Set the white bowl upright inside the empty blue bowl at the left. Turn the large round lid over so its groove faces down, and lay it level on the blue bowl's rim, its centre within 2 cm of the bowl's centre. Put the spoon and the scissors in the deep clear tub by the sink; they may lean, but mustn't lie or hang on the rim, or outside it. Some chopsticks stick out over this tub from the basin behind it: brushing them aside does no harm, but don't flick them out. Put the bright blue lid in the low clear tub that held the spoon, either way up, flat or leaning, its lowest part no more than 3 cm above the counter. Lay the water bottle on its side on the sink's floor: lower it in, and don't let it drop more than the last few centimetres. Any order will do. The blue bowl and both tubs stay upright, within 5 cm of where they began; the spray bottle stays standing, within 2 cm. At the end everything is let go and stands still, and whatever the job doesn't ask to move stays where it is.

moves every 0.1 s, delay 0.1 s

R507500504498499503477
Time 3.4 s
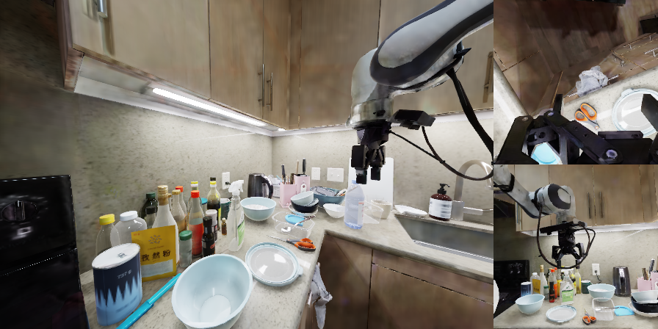C504 R587524347503600499414501450088e639442242

R513500507496497506477
R532499517491494515480
R546498525487490522490
R559497534485488529500
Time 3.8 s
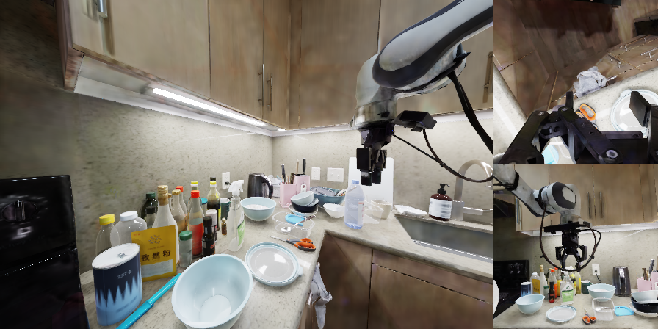C504 R593525350493600493416490446065e641441245

R564495540485487532500
R563495545489488535500
R561495549494488535500
R557497552500490535500
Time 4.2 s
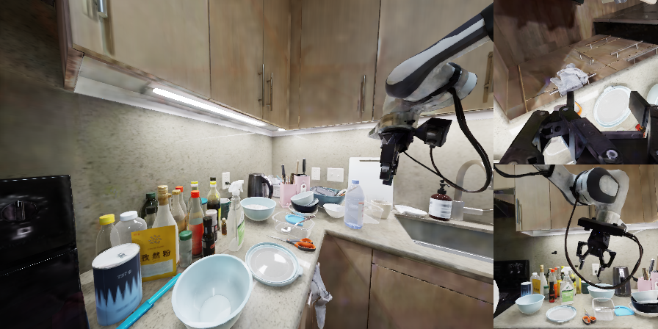C504 R613525360460589479432456441065e642439257

R554499555505491535500
R550501558511494533500
R549503561516496531500
R547507563521498528500
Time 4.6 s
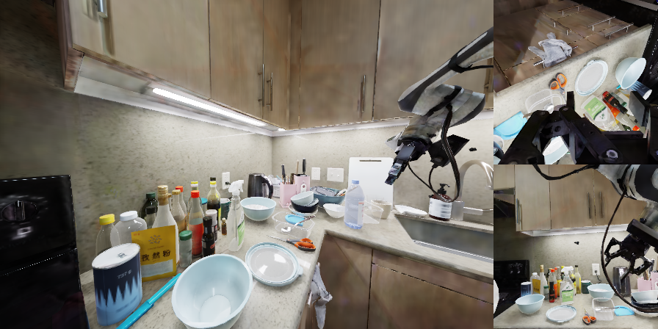C504 R627524374430570484455440434065e638439278

R546510563525500526500
R543513563528503522500
R541514562530504519500
R538514560532507515500
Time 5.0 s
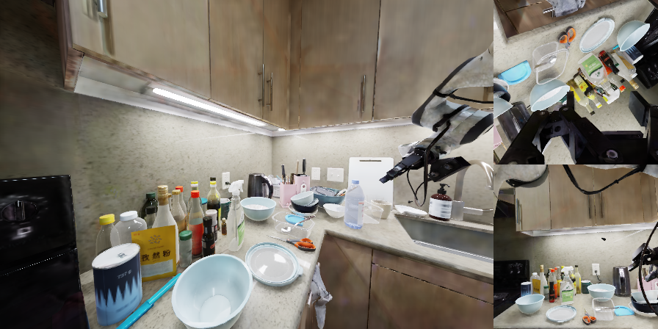C504 R639527391414551504466449421065e634445299

R534512560534508513500
R531511559536510509500
R528510558537512507500
R525509553534512505500
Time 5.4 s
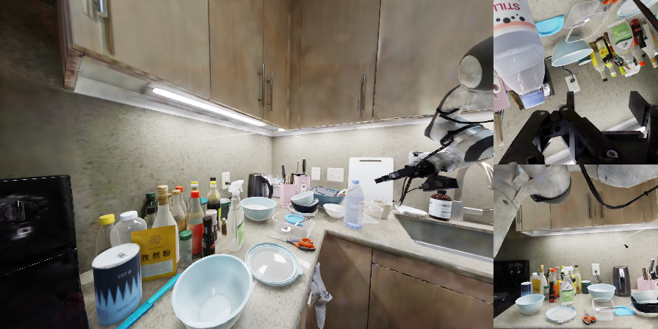C504 R648531408411534530461473412065e636452312

R523509549532512503500
R518507537524509502500
R514504528518507501500
R510501518512504500500
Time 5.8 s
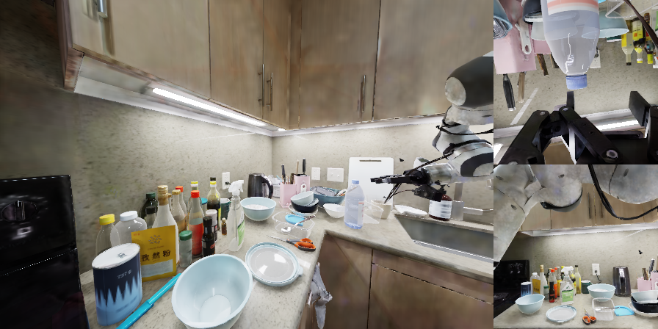C504 R652535420414520546452494413065e638457318

R507497512508502499500
R505496508505501499500
R504495507504501499500
R504496507503501499500
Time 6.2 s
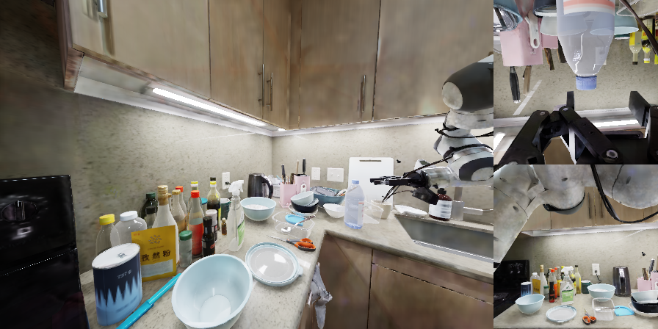C504 R653535421414518548451497413065e639458319

R504496506
R504497505
R503498503
R501499502
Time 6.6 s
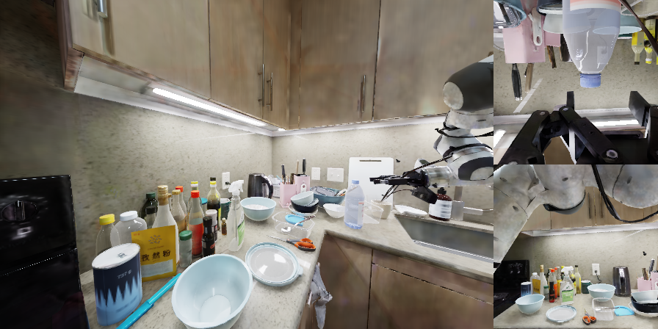C504 R654534422415518549450500413065e639458319

hold
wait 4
R495502503
R490504507
R483507512
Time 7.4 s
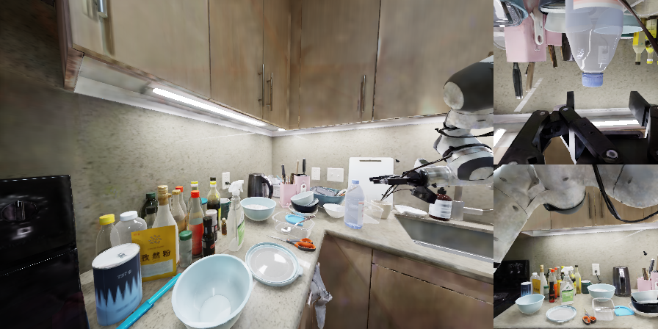C504 R653534423415518549450500413065e639458319

R478509516
R475510517
R474511517
R476510515
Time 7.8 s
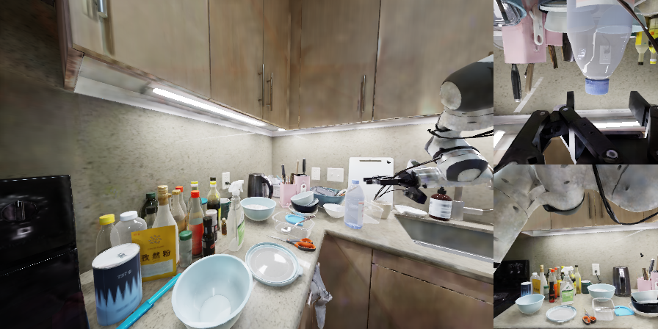C504 R647536428415517550450500414065e638459320

R479508513
R484506510
R488505508
R493504505
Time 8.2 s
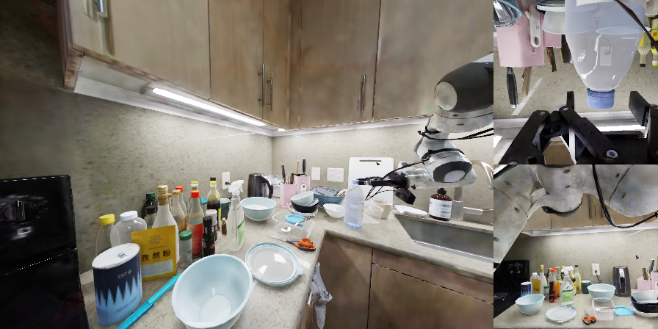C504 R641537431415517549450500413065e636459321

R496504503
R498503502
R498503502
R498503502
R498502501
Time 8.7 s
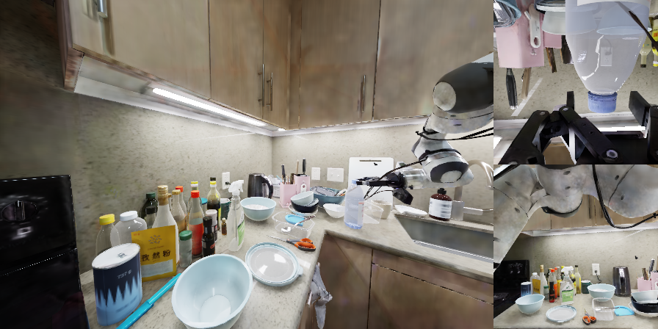C504 R640538432415517549450500413065e635459321

hold
hold
R502499499
R502499499
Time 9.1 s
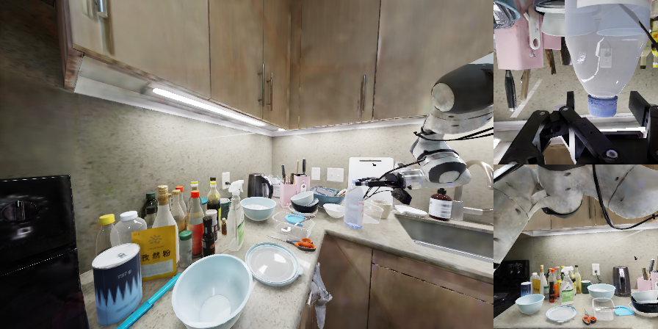C504 R640539432415518549450500413065e635459322

hold
hold
hold
hold
R499499500500500501460
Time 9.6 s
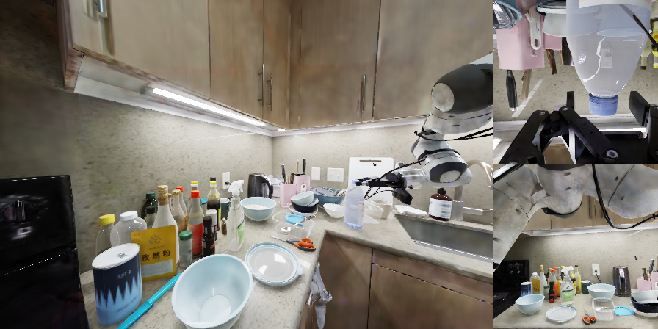C504 R640538432415518549450501413065e635459321

R499499500500500501460
R500499499500500501460
R500499499500500501460
R500499499500500501460
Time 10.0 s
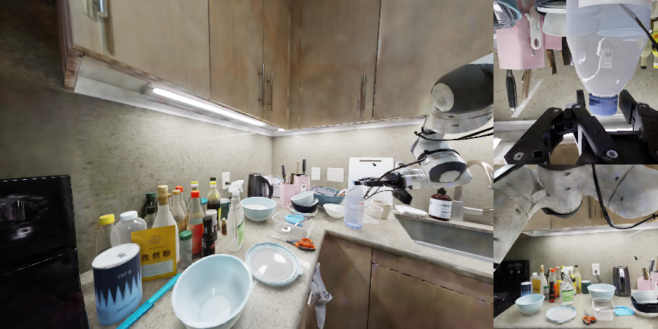C504 R640538432415518549450500414035e635459322

R500499499500500501465
R499496497500499501469
R498492496500499500469
R495478491500499500469
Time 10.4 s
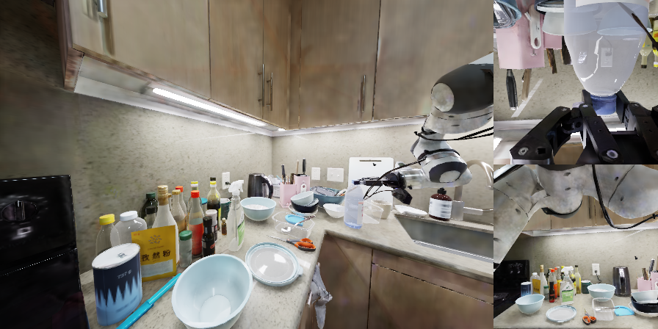C504 R640538432415518549450500414031e635459321

R492465487
R495458478498498495490
R499456469496496490490
R515473459491493480490
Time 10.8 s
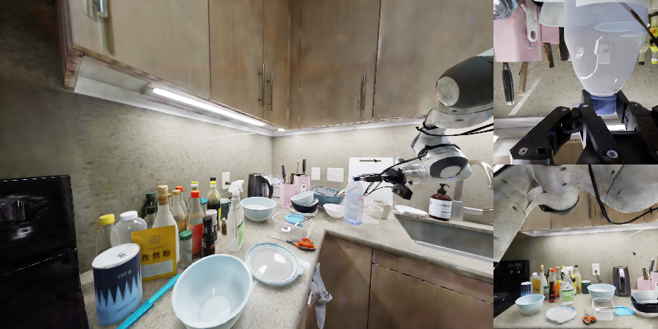C504 R640530430414521547452500412031e634455317

R529488454488490472490
R540503453486488467490
R547511456486487463490
R551519464487487462490
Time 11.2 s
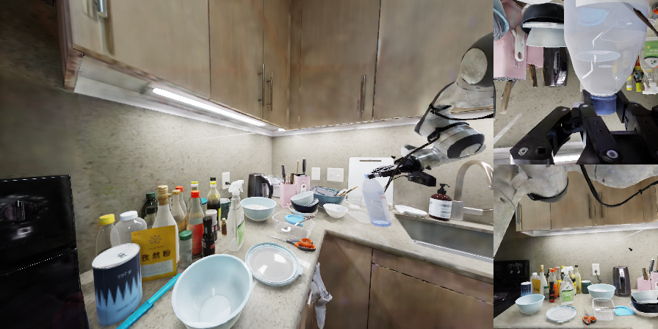C504 R650530416420551532463501407031e634450309

R554525469488487462490
R558531476490487462490
R563537480491487463490
R570544486493487463490
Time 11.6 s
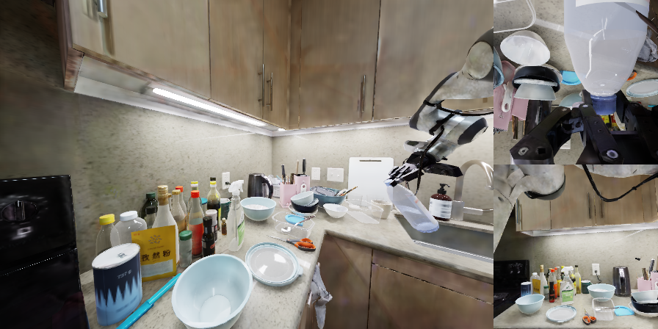C504 R667539407442580516475501403031e634449308

R575551490494486463490
R578556494495485464490
R579557496495485465490
R580557497496485465490
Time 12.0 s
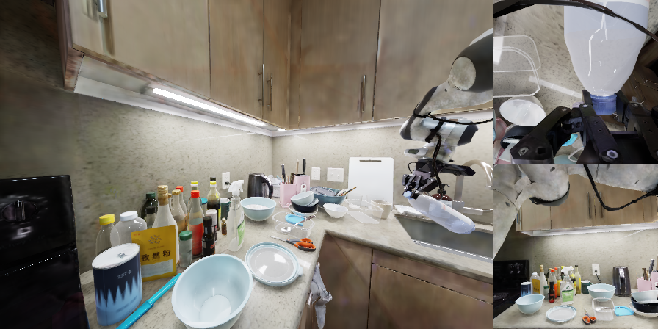C504 R688554404472596506485502401031e632453314

R580557497496484465490
R574552496496485468490
R566547495495486471490
R550534495496488478490
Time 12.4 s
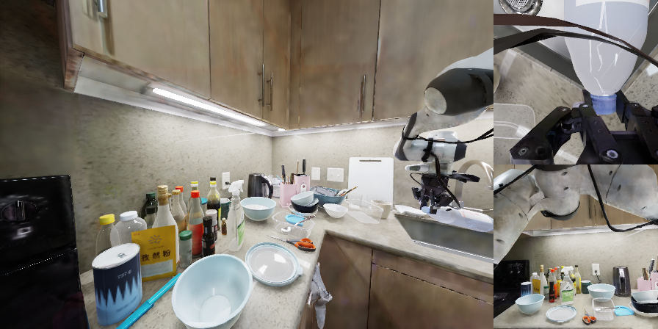C504 R710571404503600502497502400031e630461323

R538523496497490484490
R523510497498493490490
R513502498499494494490
R507496499500495497490
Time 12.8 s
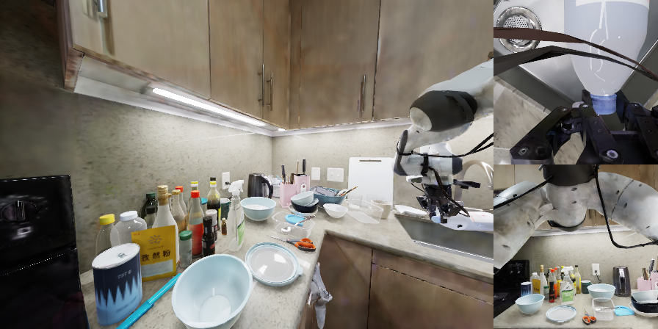C504 R719578403515599499501499400031e629466328

R505495499500495498490
R504495499500496498490
R503495499500496498490
R501496499500497499490
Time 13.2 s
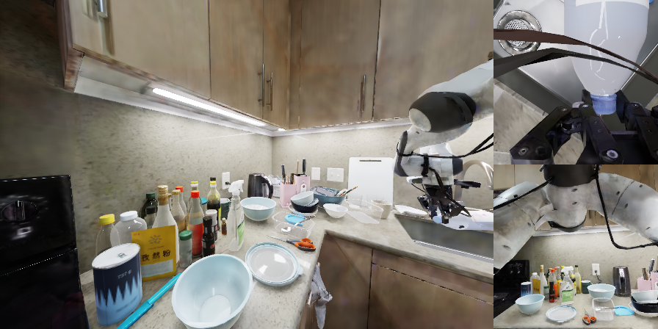C504 R720578403517599499503499400031e629466329

R500497499
R498498499
R498498499
R498498499
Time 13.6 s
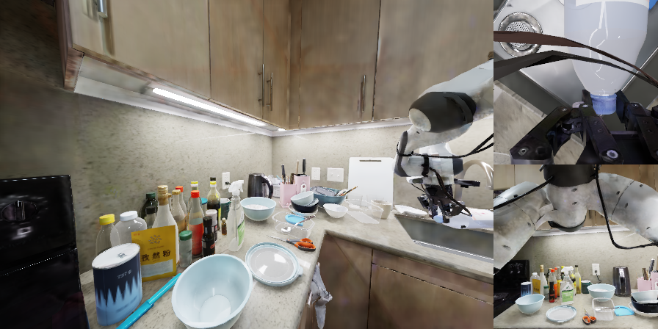C504 R720577403518598499505498400031e629466328

R498499498
R498500498
R498501499
hold
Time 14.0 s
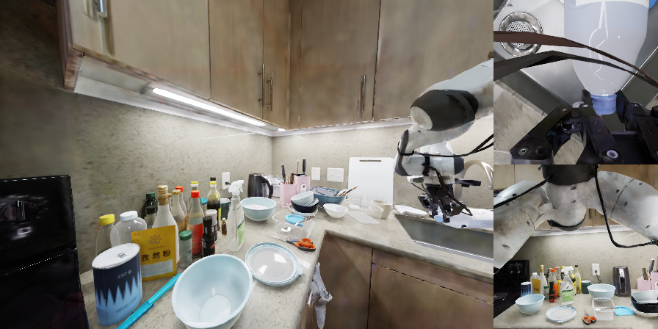C504 R720576403517598500505499400031e629466328

hold
hold
hold
hold
hold
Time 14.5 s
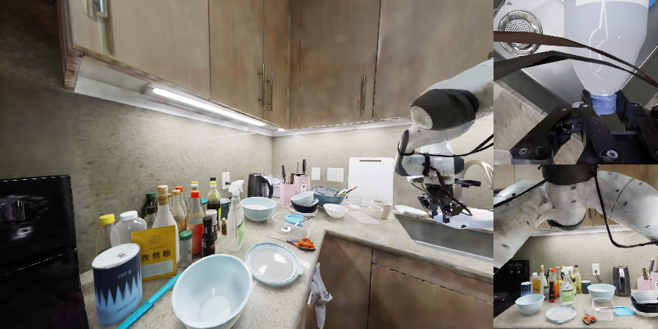C504 R720577403517599500505499400031e629465328

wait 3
R501507500
R501515500
R501535500
R502553500
R504571500
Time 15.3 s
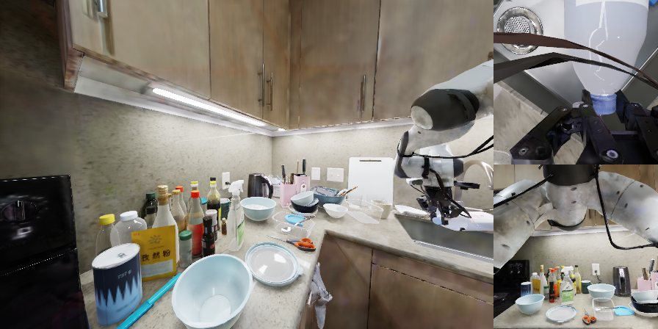C504 R718582403517599500506499400031e630468329

R506582500
R508588501
R509589501
R510581504
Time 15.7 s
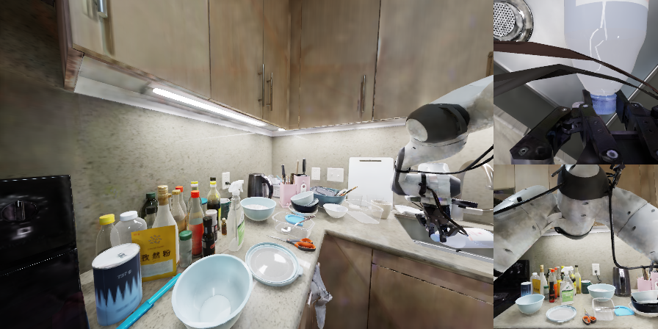C504 R717605402517599500505499400031e634476335

R510573506
R511561507
R510551507
R510539507
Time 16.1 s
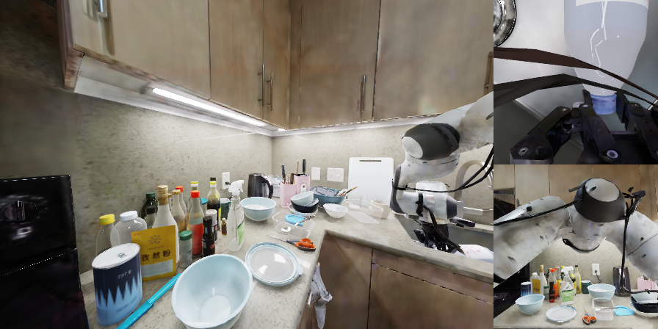C504 R717622402517598499505498400031e637486340

R509531506
R509522505
R508517504
R508513503
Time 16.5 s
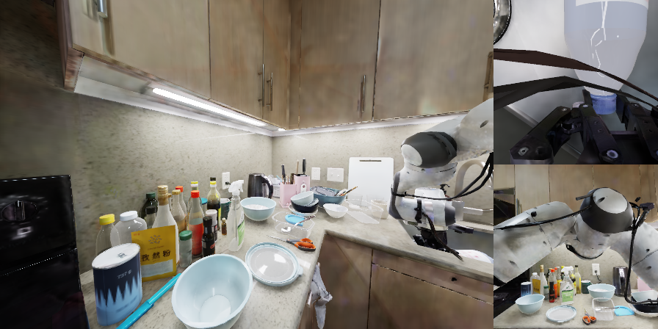C504 R718627402518598500505499400031e639491342

R507512502
R506511501
R504509500
R502505500
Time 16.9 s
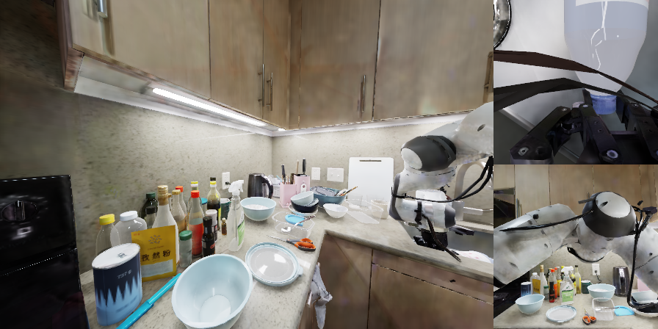C504 R720629403518598500505500400031e640493342

R499503499
R498502498
R498501497
R498500497
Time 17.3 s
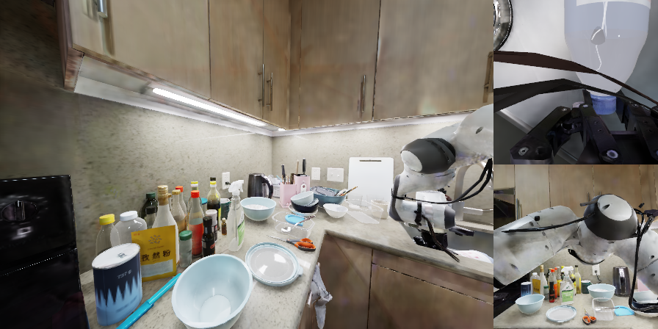C504 R720630404518598501505500400031e640494343

R498500497
R498500497
R498500497
R498500498
R498500498
R499499498
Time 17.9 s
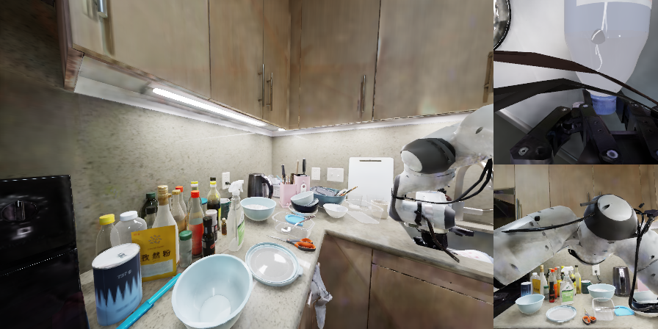C504 R720630403517599500505499400031e640494343

hold
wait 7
R500499499500500500524
R500498500500500500524
R500498500500500500524
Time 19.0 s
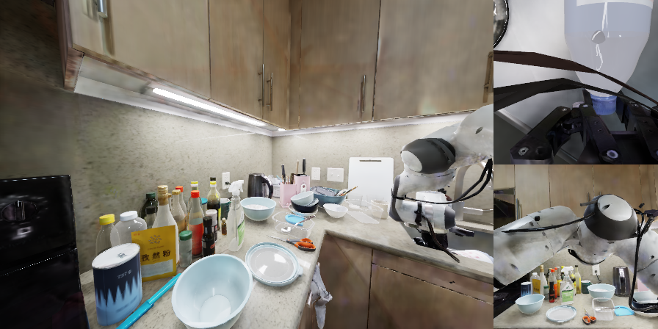C504 R720631403517599499505499400038e640494343

R500497501501499500517
R500488503501499500509
R500478503
R498455502
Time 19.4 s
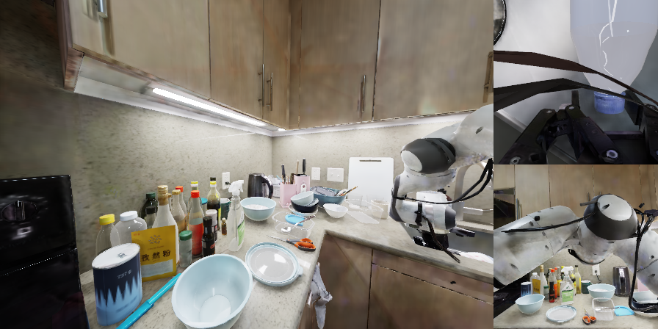C504 R720630403517599500505499400055e640492342

R496434500
R484417500
R471408499
R459406499
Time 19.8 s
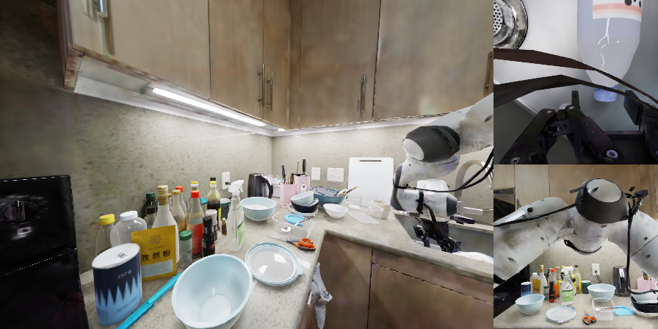C504 R719610405517598501507500400055e636482337

R452409497
R448413496
R447416496
R444424497500503501500
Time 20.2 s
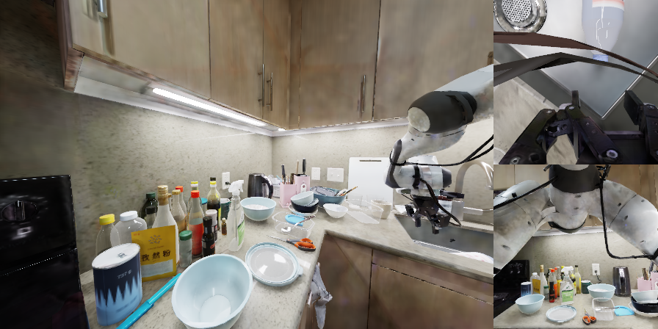C504 R706585406517599501508499400055e628465327

R442430498500503502500
R437443500500502503500
R434452501500502504500
R429465503500502505500
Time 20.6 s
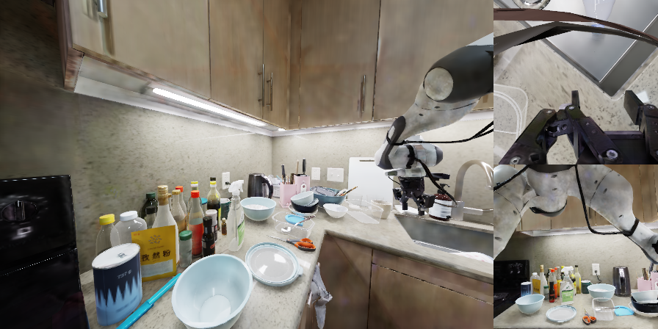C504 R687567407513599500507499400055e622454315

R426475504500502505500
R422485506501502506500
R417493508501502506500
R413498509501502507500
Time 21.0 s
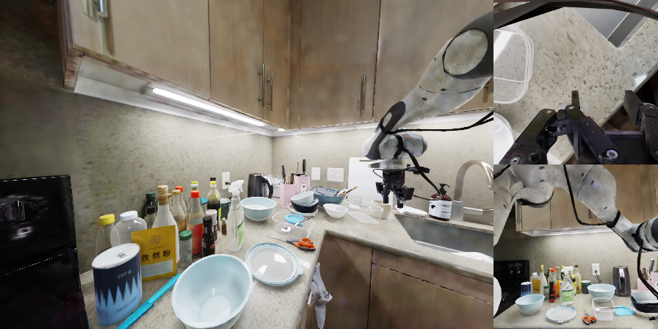C504 R664562409505600499508499400055e620449307

R410499510500502507500
R409500511501502508500
R409499512501503509500
R410500513501503509500
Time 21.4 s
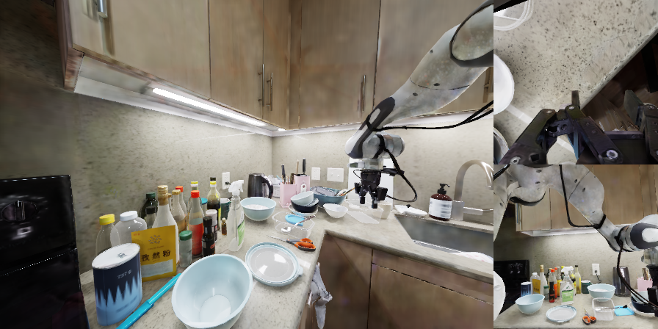C504 R636564410497600498509499400055e616448305

R411499513501503509500
R411499515500503509500
R411498517500503509500
R418499519500503508500
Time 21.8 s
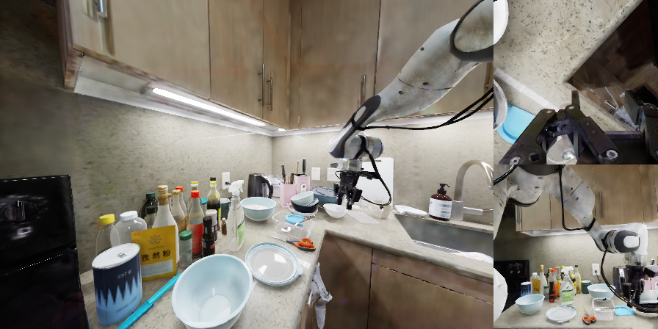C504 R607565411486599498509499400055e612448305

R426502520500503506500
R446504519500503504500
R462504518500503502500
R480503517500503500500
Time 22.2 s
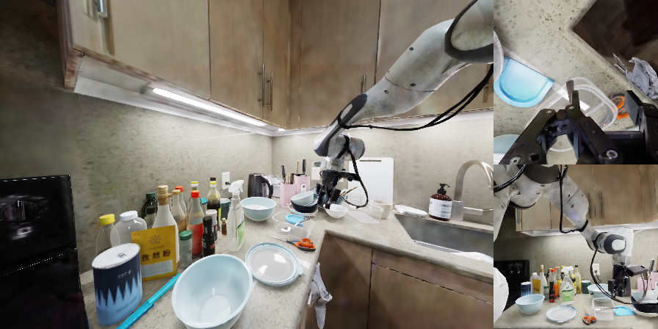C504 R588565412479598497510499400055e609450305

R491502516500503499500
R497501514500503499500
R498501513500503499500
R498500512500503499500
